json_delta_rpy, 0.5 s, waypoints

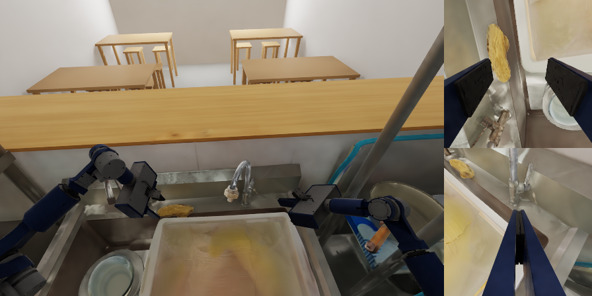R 567 -190 397, 52 54 -66, 72 -70 0, 0. L 547 254 388, 14 -23 -96, -99 7 -16, 60. Base. Camera 114 -2 1032, 76 4 -65, 3 -100 -2

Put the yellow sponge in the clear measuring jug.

{"right": {"position": {"x": 0.0, "y": 0.1, "z": 0.1}}, "left": {"position": {"x": 57.7, "y": -10.2, "z": -45.7}, "rotation": {"roll": 3.2, "pitch": -4.1, "yaw": 5.5}}}
